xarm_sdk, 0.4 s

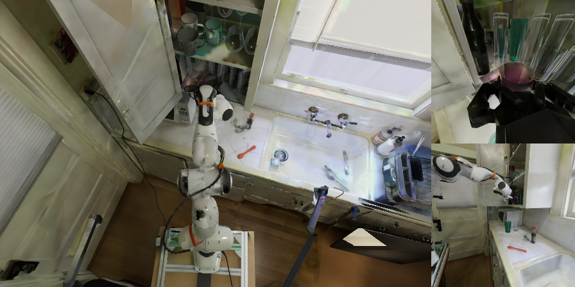R 841 35 431, 87 40 -31, 42 -91 0, 72. Camera -95 -33 1493, 45 -1 -89, 0 -100 1
arm.set_servo_cartesian([841.2, 34.9, 430.8, 179.3, -72.1, 25.3])
arm.set_gripper_position(688)

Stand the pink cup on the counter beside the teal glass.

arm.set_servo_cartesian([834.1, 35.9, 433.8, 179.7, -72.0, 25.3])
arm.set_gripper_position(305)
